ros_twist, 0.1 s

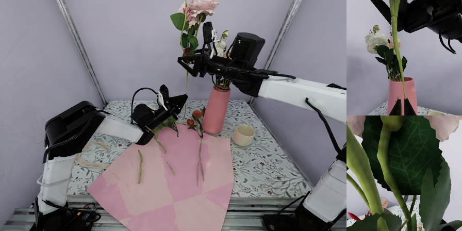R 389 -24 444, 39 91 12, 92 -39 -2, 69. L 370 -29 290, 40 -80 45, -89 -46 -4, 4. Camera -91 8 579, 77 2 -64, 2 -100 -1

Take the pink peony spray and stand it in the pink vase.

right_twist: {linear: {x: 0.000, y: 0.000, z: 0.000}, angular: {x: 0.00, y: 0.00, z: 0.00}}
right_gripper: {position: 0.066}
left_twist: {linear: {x: 0.003, y: 0.002, z: 0.001}, angular: {x: 0.00, y: 0.00, z: 0.00}}
left_gripper: {position: 0.000}
